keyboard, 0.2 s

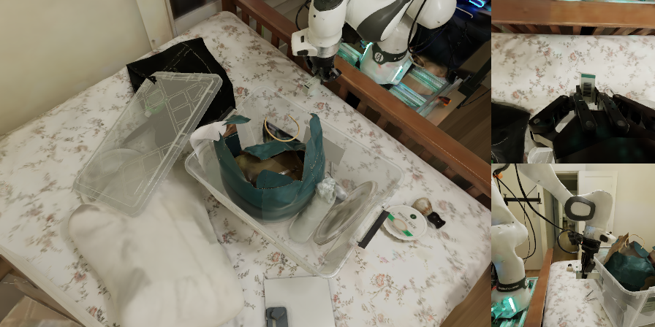R 243 864 744, 14 98 14, 70 0 -71, 24. Camera 1123, 0 89 45, 100 0 0

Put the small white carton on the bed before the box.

> d7 f27 w5 x1
